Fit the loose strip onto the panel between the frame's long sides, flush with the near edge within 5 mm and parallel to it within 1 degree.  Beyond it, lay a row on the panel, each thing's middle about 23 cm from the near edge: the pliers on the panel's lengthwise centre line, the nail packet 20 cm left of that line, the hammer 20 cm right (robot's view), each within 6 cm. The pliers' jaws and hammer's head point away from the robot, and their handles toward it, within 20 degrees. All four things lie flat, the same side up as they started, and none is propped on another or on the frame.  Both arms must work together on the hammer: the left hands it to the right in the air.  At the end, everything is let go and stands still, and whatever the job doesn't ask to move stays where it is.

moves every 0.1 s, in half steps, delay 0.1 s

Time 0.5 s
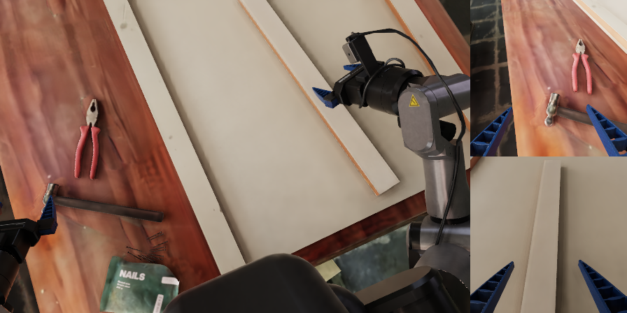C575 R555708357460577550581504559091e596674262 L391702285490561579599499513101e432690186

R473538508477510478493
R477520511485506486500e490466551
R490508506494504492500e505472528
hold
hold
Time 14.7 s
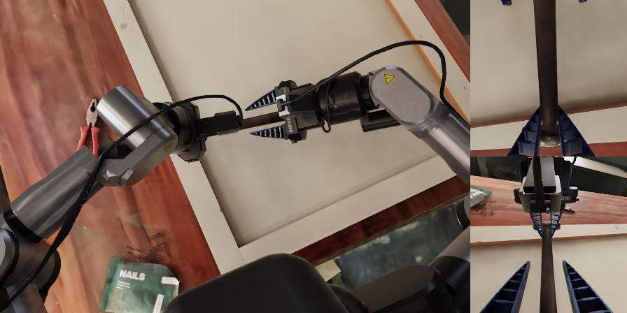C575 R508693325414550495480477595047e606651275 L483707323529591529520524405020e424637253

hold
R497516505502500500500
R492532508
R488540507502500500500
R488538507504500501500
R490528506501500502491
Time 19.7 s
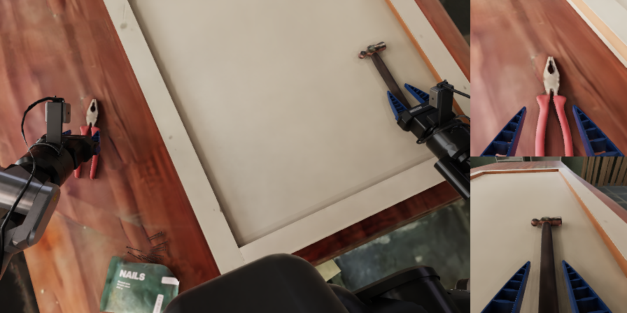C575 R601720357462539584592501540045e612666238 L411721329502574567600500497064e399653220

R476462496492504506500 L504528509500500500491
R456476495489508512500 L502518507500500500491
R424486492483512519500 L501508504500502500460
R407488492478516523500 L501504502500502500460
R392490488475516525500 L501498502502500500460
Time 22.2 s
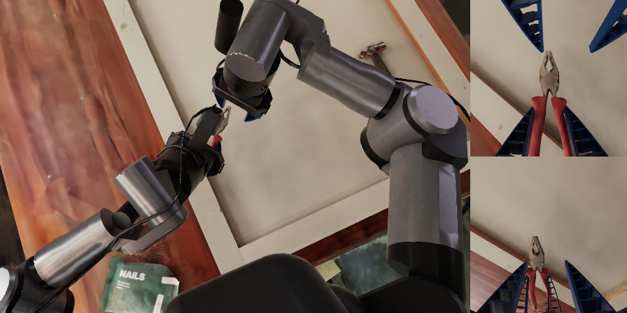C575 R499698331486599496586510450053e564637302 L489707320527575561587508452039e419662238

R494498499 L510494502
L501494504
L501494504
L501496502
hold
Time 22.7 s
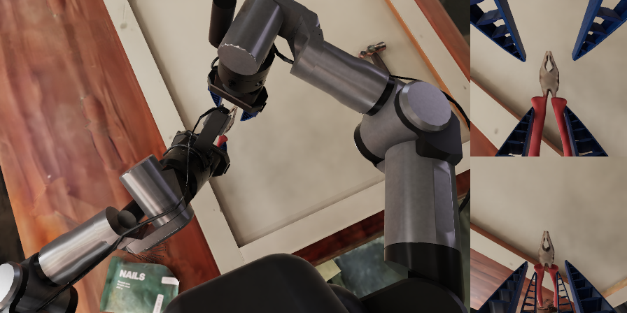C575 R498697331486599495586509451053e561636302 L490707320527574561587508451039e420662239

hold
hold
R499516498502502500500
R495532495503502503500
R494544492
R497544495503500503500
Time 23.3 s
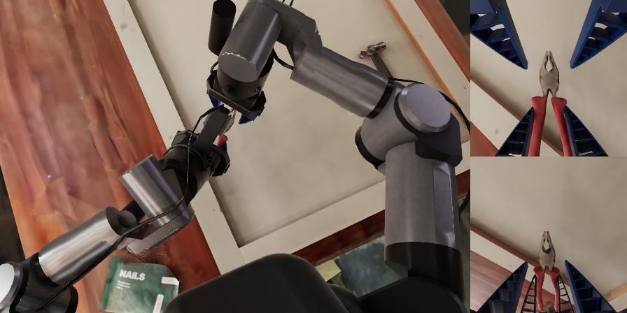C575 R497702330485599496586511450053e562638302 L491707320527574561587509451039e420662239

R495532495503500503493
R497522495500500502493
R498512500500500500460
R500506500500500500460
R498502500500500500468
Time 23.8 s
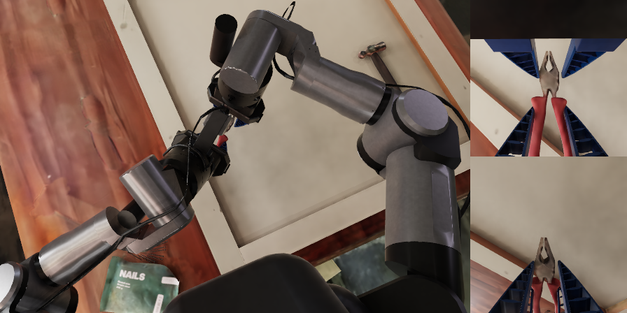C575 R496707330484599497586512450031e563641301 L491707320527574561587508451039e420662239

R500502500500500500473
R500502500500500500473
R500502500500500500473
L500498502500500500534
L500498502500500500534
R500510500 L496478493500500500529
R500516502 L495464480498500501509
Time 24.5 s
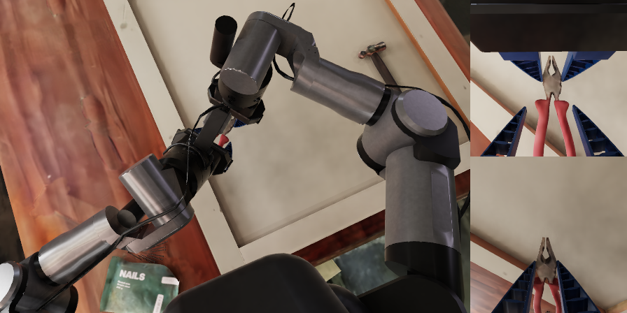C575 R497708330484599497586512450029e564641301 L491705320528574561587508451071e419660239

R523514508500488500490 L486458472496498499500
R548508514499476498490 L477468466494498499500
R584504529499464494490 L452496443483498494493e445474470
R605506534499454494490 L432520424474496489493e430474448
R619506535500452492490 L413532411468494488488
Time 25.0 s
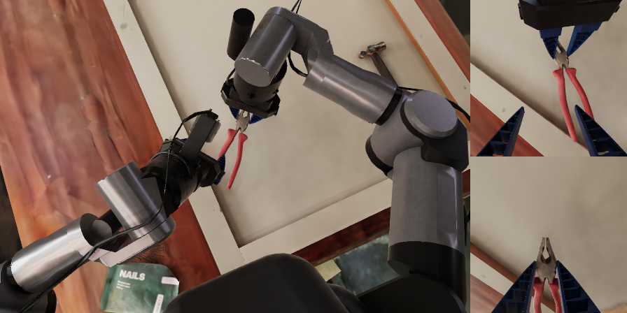C575 R508711333488599493596510473029e568641300 L485699310530578555587501451068e412656235

R621506534500450492490 L415532403466494488492
R619506535500448492490 L411532402464494487489
R619506535500450492490 L411532400465494485492
R612508531500454492490 L409532400465492485488
R606508530498458493490 L411532400466492488492
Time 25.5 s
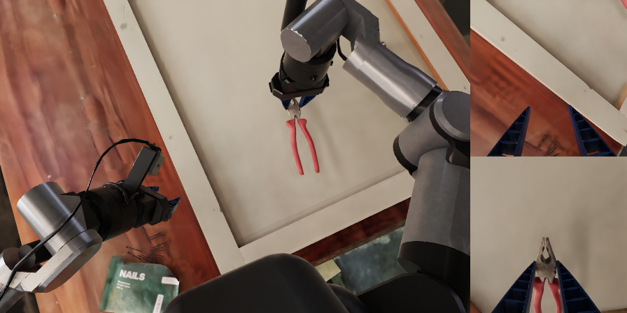C575 R540713342500600490596503527029e577638299 L461706283540587529587474459048e395649213

R575522520499472496490 L411532402464492487489
R546534513501486496490 L411532400465492485492
R519542505500492498490 L410532398465492485488
R506544501 L410532396462492487492
R498534500 L415530403464492487490
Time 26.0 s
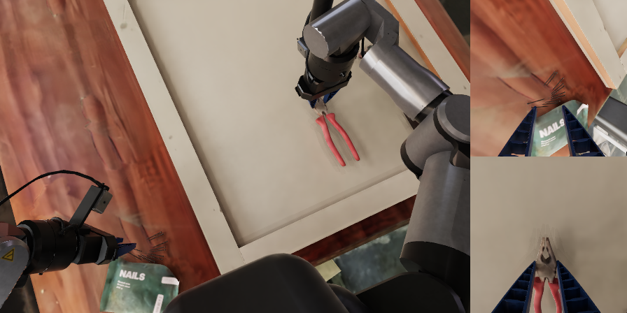C575 R551721345504599490591500541029e579639298 L442713260549587507584454472033e389643196

R500522500 L421528409468492488493
R500508502500500500527 L441522430476494490493e496478485
R500502502500500500527 L459516449481496493500e495478497
R500502500500500500522 L479506476490498498500
L494502490
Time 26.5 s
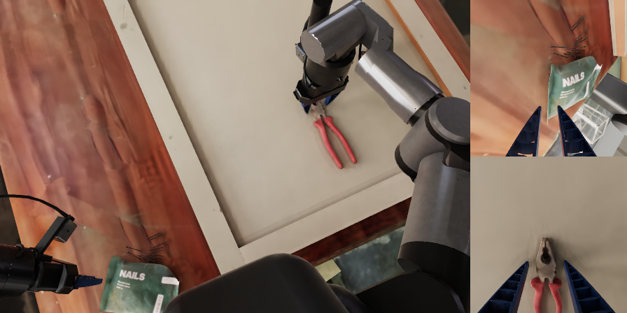C575 R551725345504599489591501541054e578641298 L426718243556582491581443486022e388639190

hold
L499500496
L499500496
hold
R500482500 L507512496
R500462500 L516526494
R505440503505502503505 L525532492
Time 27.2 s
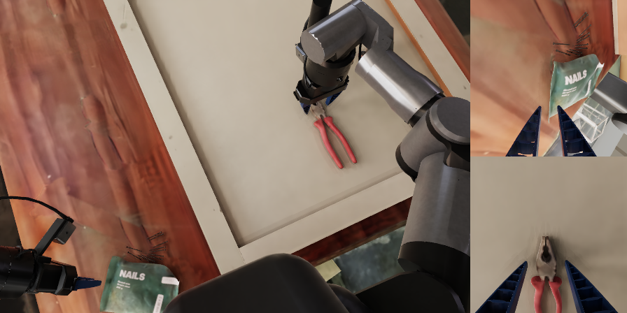C575 R551723344505599489591500541054e580640297 L427719242556582491581443487022e388639190

R509426504511502505505 L525532492
R531426499522500510520 L520524495500500498494e501500506
R547434495534500514518 L515516496499500498494e498494508
R562438492538502513528 L505506497498500500481
R560436490536500513519 L502502500500500500483
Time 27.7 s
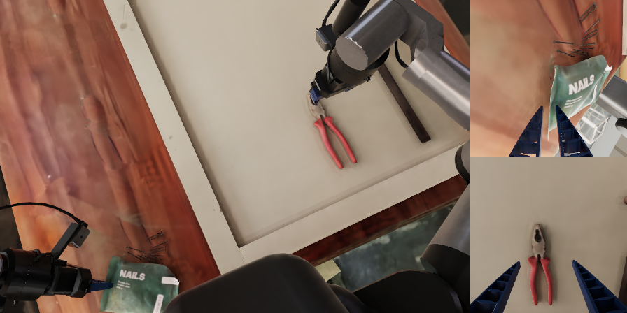C575 R557706345495599509592501540079e597629289 L432725241557582490580442487013e389640191

R548452489526500511517 L500502502501500502493
R535468490517502506509 L500502502501500502493
R518486492508502502505 L500488502500500500494
R509494498 L498472501
L500452502e492460498
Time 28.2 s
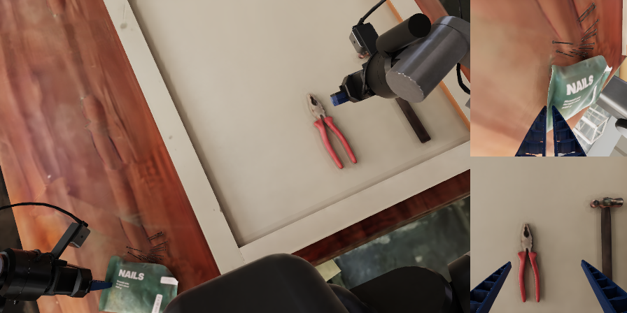C575 R565697344489596526592500539100e611614276 L431724241557582491581442487007e388639191

L501444502e493454496
L501452502
L502462499
L502478500
L502492500
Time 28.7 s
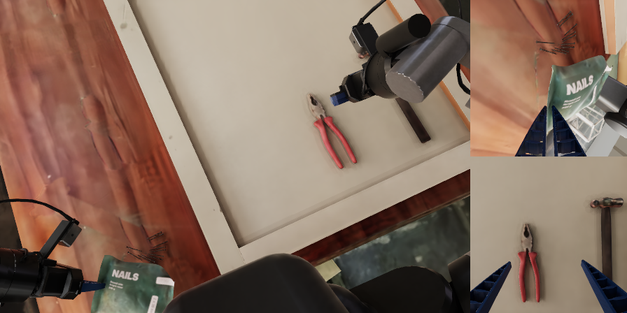C575 R565697344489596527592500539100e611614276 L431714241557582491581442487007e387632190

L502496500
L502496500
L502496500
L502496500
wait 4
L519498517500496500494
L535496535500492500494
L565494563502488500494
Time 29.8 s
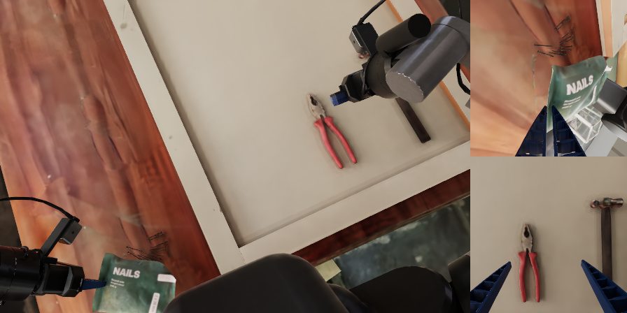C575 R565697344489596527592500539100e611614276 L433713243557582492581443490007e387632192

L583494582502484500494
L595490593502484499494
L594490595502484499494
L596490597504484499494
L598494598502482499494
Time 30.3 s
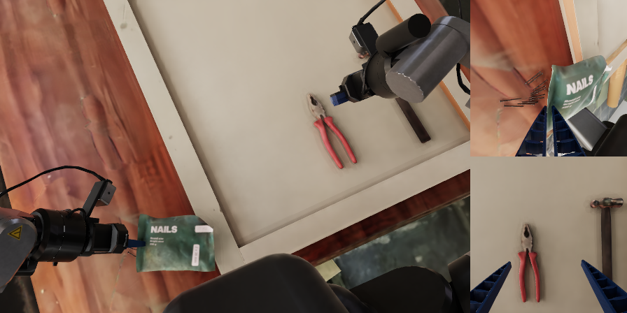C575 R565697344489596527592500539100e611614276 L457711267557582502582443504007e392641209

L598496598502482500494
L596498597502482500494
L596500597502482499494e560538585
L596502597502482499494e568538583
L593502593502484499494
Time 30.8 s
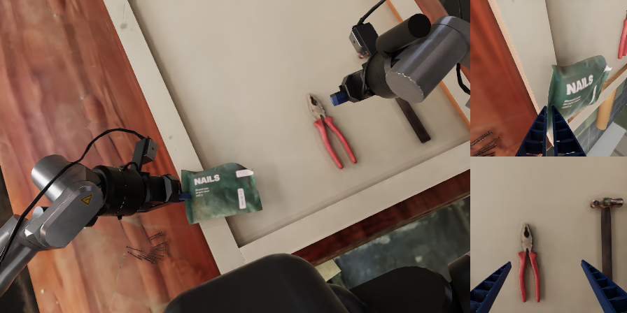C575 R565697344489596527592500539100e611614276 L478711289556582511580443518007e402648228

L587502589502484500494
L561520562502488500494
L540534539502494499494
L515548516
L507550506
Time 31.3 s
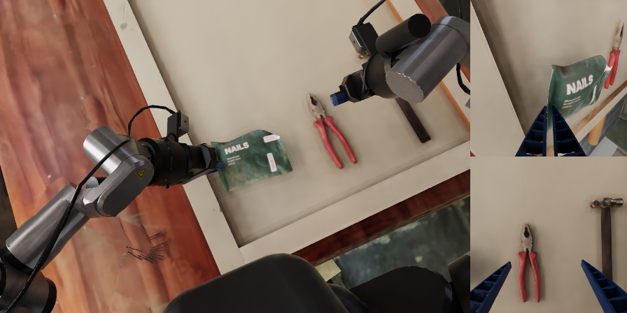C575 R565697344489596527592500539100e611614276 L494717305555582518578442526007e416654241

L500540500e515532491
L500528500e512526493
L504512501500500500517
L501504502500500500517
L488482497500500500512
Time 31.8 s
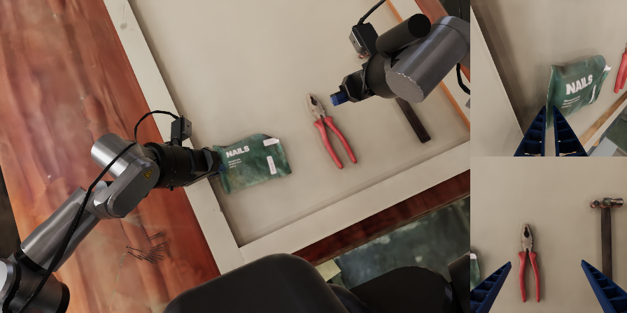C575 R565697344489596527592500539100e611614276 L494722305554582518578443526015e418657240

L471462493
L465434493502498500516
L467416492502500500516
L479424495502502500521e479478493
L486442499502500500514e488486497
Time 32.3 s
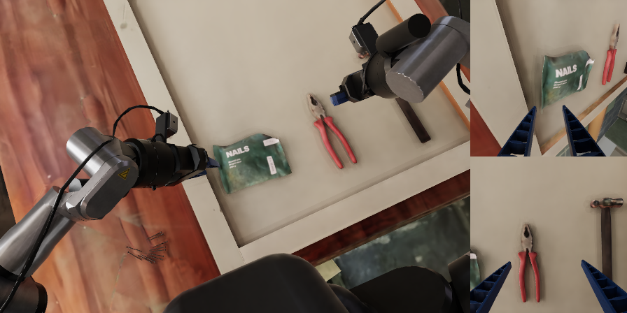C575 R565697344489596527592500539100e611614276 L488708303555582518578443526039e412652239

L496472499500498500508
L496494501
hold
hold
hold
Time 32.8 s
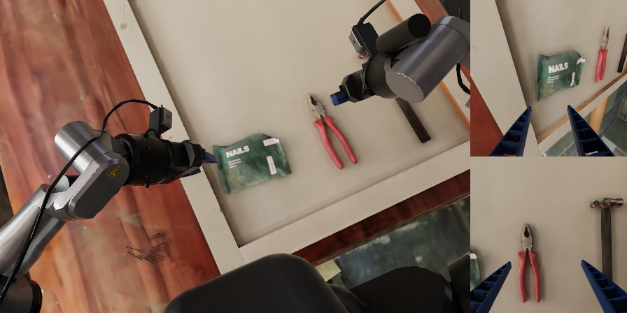C575 R565697344489596527592500539100e611614276 L487702303555582518577443527049e411650238

hold
hold
hold
hold
hold
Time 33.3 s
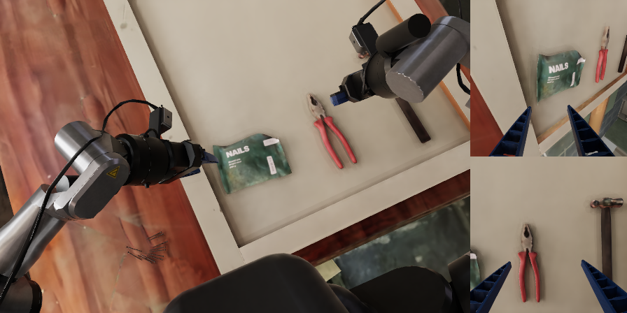C575 R565697344489596527592500539100e611614276 L487703303554582518578443526049e411650238

hold
hold
hold
hold
hold
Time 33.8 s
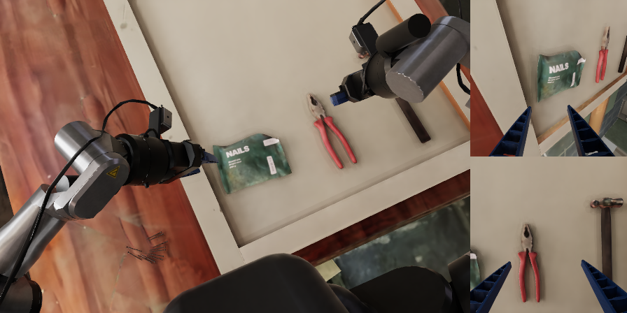C575 R565697344489596527592500539100e611614276 L487703303554582518578443527049e411650238

done
